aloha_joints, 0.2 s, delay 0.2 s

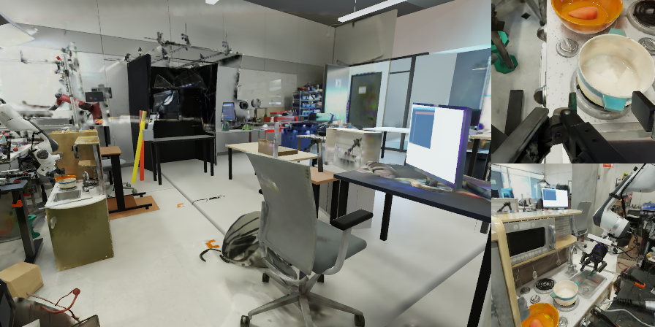R joints -42 47 20 -114 41 130 28, 516 -44 145, 6 76 -65, 100 -1 7, 56. Camera 920 -2489 691, 47 86 -22, 88 -48 0
[-0.732, 0.814, 0.351, -1.998, 0.718, 2.271, 0.495, 0.64]

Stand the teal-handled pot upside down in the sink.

[-0.806, 0.945, 0.344, -1.887, 0.801, 2.215, 0.550, 0.64]
